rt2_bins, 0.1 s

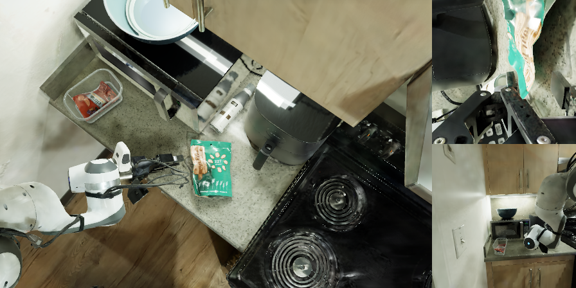R 607 -229 67, 32 -85 -41, -14 38 -91, 41. Camera 336 -369 1373, 25 1 -97, 7 -100 0

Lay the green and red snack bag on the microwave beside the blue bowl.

0 130 124 122 128 128 128 139
